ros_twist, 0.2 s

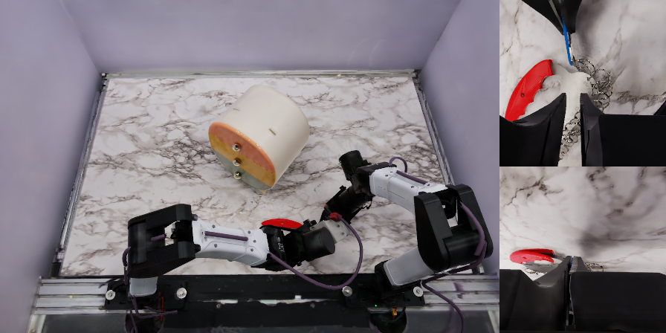R 182 -167 24, -5 33 -94, -74 -64 -19, 3. L 128 -106 44, 49 -48 -72, -83 -50 -24, 17. Camera -164 38 965, 49 0 -87, -1 -100 0

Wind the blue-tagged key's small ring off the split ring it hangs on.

right_twist: {linear: {x: 0.024, y: 0.020, z: 0.001}, angular: {x: 0.01, y: 0.03, z: 0.69}}
right_gripper: {position: 0.000}
left_twist: {linear: {x: 0.001, y: -0.003, z: 0.005}, angular: {x: -0.05, y: 0.02, z: 0.04}}
left_gripper: {position: 0.018}
